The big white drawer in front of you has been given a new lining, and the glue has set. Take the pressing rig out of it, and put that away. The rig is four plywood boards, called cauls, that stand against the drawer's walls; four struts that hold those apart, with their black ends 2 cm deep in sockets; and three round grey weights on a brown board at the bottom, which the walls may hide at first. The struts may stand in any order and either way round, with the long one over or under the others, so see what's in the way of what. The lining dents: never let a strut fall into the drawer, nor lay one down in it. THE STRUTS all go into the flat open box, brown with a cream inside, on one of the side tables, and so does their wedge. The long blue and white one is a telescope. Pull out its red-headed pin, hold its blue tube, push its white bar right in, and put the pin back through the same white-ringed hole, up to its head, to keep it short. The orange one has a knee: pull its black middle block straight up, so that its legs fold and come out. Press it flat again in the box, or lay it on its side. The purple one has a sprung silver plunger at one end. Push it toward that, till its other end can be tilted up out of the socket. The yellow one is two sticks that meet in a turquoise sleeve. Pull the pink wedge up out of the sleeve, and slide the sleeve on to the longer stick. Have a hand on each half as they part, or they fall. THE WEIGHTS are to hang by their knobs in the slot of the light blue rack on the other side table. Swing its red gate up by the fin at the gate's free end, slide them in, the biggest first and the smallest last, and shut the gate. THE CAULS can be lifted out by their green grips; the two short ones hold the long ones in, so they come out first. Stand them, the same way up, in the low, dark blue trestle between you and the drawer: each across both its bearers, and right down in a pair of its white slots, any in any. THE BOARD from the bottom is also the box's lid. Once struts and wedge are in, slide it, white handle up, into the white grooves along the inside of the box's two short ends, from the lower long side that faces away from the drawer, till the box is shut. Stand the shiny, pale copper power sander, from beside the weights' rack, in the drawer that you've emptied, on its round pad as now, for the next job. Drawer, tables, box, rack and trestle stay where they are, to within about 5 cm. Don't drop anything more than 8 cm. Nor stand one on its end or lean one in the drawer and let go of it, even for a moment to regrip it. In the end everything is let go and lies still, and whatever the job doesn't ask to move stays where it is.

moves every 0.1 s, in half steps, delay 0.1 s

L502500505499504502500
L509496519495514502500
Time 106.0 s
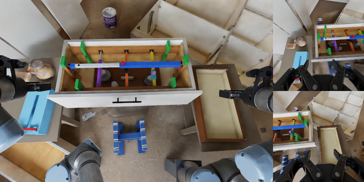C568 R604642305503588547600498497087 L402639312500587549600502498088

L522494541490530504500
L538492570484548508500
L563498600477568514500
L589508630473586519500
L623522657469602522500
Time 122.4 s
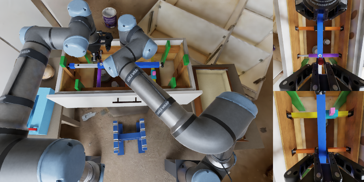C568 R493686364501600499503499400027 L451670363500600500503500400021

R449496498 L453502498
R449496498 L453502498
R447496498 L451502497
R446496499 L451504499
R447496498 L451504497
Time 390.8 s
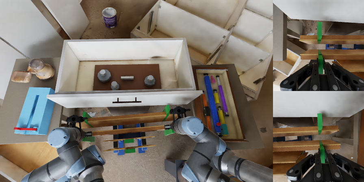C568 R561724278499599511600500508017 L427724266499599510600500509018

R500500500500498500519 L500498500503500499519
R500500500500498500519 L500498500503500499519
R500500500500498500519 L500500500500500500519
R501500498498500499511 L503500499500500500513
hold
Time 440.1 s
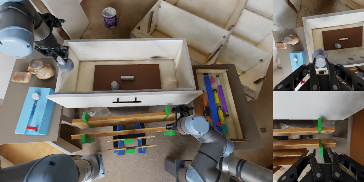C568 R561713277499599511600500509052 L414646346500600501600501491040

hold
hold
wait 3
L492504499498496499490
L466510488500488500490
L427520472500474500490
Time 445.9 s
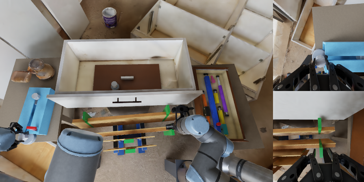C568 R561713277499599511600500509052 L348709262500600501502499600040

L500498548
L499498549
L499498543
L499498543
L499498543
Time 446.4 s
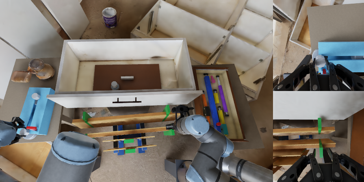C568 R561713277499599511600500509052 L349709269500600500502500600040

L499498545
L498498547
L499498549
L499498549
L499498543
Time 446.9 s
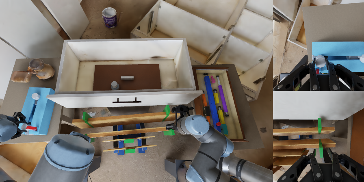C568 R561713277499599511600500509052 L349709276500600500502500600040

L499500543
L499500543
L498500547
L497498549
L499498549
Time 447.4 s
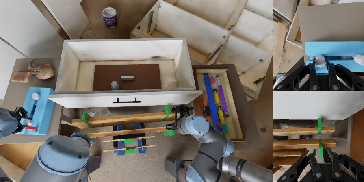C568 R561713277499599511600500509052 L349709282500600500502500600040

L499498549
L499498543
L499498543
L499498543
L498498547
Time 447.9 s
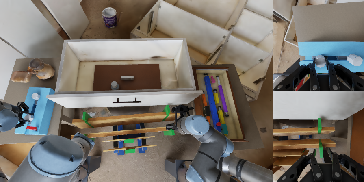C568 R561713277499599511600500509052 L349709289500600500502500600040

L499498549
L499498549
L499498549
L499498543
L499500534
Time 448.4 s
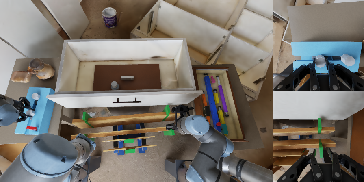C568 R561713277499599511600500509052 L349709296500600500502500600040

L498502525
L498504521
L498506516
L497504512500500500514
L499502508500500500506
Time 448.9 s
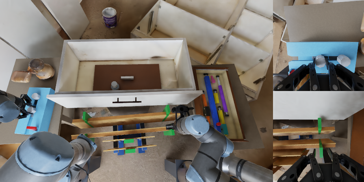C568 R561713277499599511600500509052 L349710300500600500502500600040

L498500506500500500506
L498498504500500500506
L499498502500500500505
hold
hold
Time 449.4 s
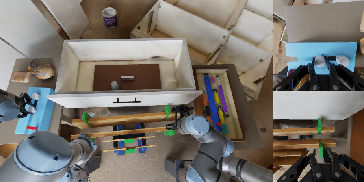C568 R561713277499599511600500509052 L349710301500600500502500600046

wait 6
L500488500
L500476500
L500464500
L498458499
L498454499499500502520
L498452499499500502520
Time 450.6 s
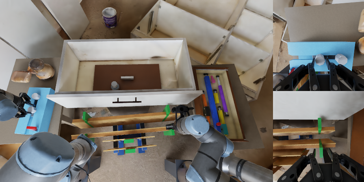C568 R561713277499599511600500509052 L349707301501600500502500600046

L498450499499500502520
L499462502500500500520
L499472502500500500507
L499484502
L500490500
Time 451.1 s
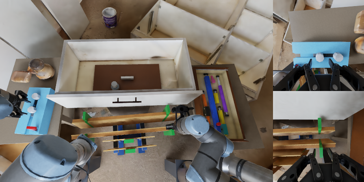C568 R561713277499599511600500509052 L349701301500600500502500600066

L500494500
hold
hold
hold
hold
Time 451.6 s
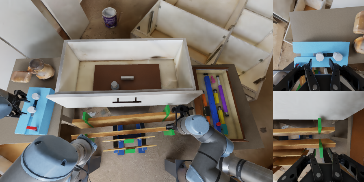C568 R561713277499599511600500509052 L349700301500600500502500600066

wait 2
L507490514500508500500
L531462552500532500500
L568420602500566500500
L619374653500602500500
L607390633500590500500
L652362652500612500500
L692346653500624500500
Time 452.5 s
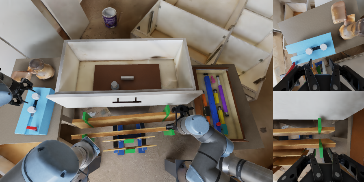C568 R561713277499599511600500509052 L359687316500600500535500594066

L663374619498602499500
L689366613498608499500
L688374591498602499500
L666394571500586500500
L622424546500562500500
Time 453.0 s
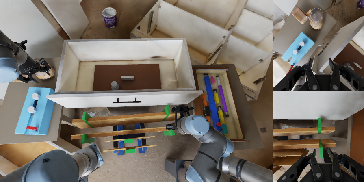C568 R561713277499599511600500509052 L382669333500600500576500564066

L577454528500538500500
L542476513500520500500
L521490507498510499500
L509496504
L504500502
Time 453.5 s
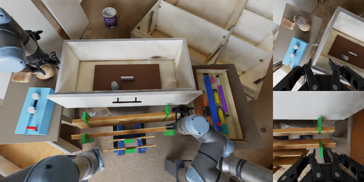C568 R561713277499599511600500509052 L397659339500600500591500542066

hold
hold
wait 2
L516514509502508501500
L560548533502532501500
L629598560502566501500
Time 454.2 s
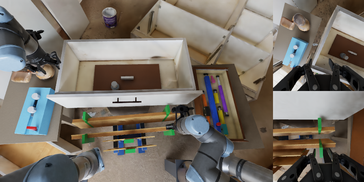C568 R561713277499599511600500509052 L398659339500600499591500541066

L711652576500602500500
L688634565500590500500
L742666553500610500500
L686626532500582500500
L730652513500600500500
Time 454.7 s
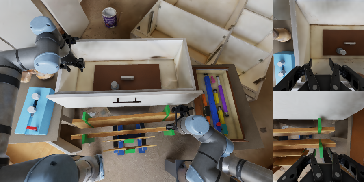C568 R561713277499599511600500509052 L423678349500600500600500499066

L676616504500576500500
L712638486500590500500
L714638470502592501500
L671610469502572501500
L641592468502560501500
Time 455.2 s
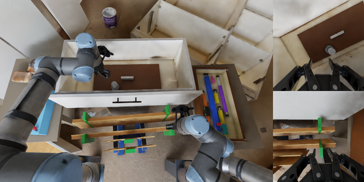C568 R561713277499599511600500509052 L454698350500600500589500454066

L588558476500538500500
L553536483500522500500
L528520490500512500500
L513510495
L505506498
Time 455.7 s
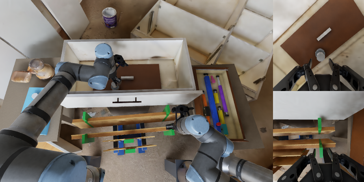C568 R561713277499599511600500509052 L468707346500600500578500437066

L503502499
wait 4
L498512499
L498522499
L498528499
L498532499
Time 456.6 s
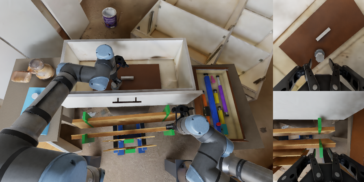C568 R561713277499599511600500509052 L469708346500600500577500436066

L498532499
L498532499
L498530499
L500528500
L500524500
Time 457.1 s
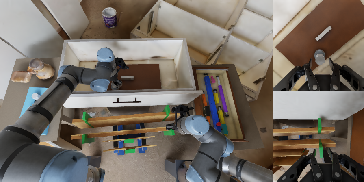C568 R561713277499599511600500509052 L468713346500600500577500436066

L499522502
L499516502
L499512502500500500460
L498506499500500500460
L498504499500500500460
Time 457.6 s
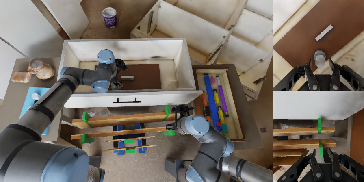C568 R561713277499599511600500509052 L468716346500600500577500436066

hold
L500500500500500500460
L500500500500500500462
L500500500500500500463
L500500500500500500463
